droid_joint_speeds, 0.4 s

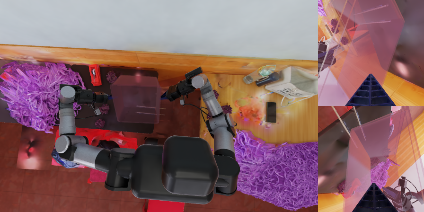R joints -54 -20 26 -69 -92 87 61, 337 79 190, -37 72 -58, -76 12 64, 0. L joints -12 72 -4 -68 126 89 -55, 323 356 196, 9 -77 -63, 30 63 -72, 0. Camera 195 70 1154, 10 1 -100, 8 -100 0

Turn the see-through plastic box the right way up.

[0.10, 0.03, 0.07, 0.20, -0.15, -0.05, 0.37, 1.00, -0.13, 0.10, -0.35, 0.02, 0.04, -0.07, -0.59, 1.00]
